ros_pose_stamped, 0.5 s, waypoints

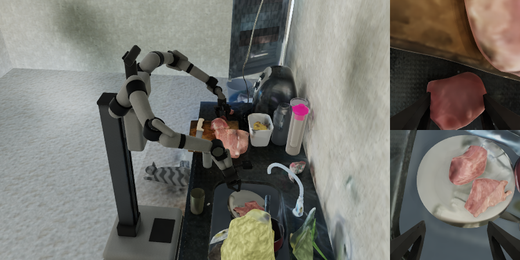R 545 -313 206, 39 11 -91, 27 -96 0, 68. L 445 326 159, 11 -36 -93, -95 -32 1, 47. Camera 504 -1525 1339, -10 82 -56, 99 13 0
right_pose: {position: {x: 0.5451, y: -0.3132, z: 0.2060}, orientation: {x: -0.969, y: -0.132, z: -0.207, w: 0.030}}
right_gripper: {position: 0.0682}
left_pose: {position: {x: 0.4455, y: 0.3256, z: 0.1592}, orientation: {x: 0.797, y: -0.572, z: 0.153, w: 0.116}}
left_gripper: {position: 0.0474}

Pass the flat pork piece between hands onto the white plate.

right_pose: {position: {x: 0.5314, y: -0.2764, z: 0.2579}, orientation: {x: -0.952, y: -0.135, z: -0.203, w: 0.184}}
right_gripper: {position: 0.0696}
left_pose: {position: {x: 0.4431, y: 0.3148, z: 0.2382}, orientation: {x: 0.776, y: -0.582, z: 0.204, w: 0.131}}
left_gripper: {position: 0.0036}
